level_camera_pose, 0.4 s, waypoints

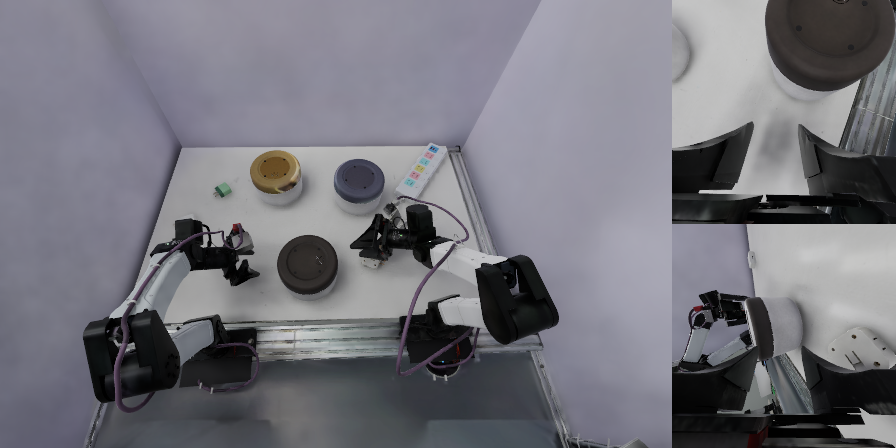R 81 757 366, -88 40 27, 43 90 6, 69. L -230 771 323, 77 55 31, 38 -2 -92, 72. Camera 857, 1 86 51, 100 -2 0
R520689341412540527543590506069 L442693331577555531538498408072

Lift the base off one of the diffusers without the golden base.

R516682335402518491518598500066 L451688324595526515516500401071
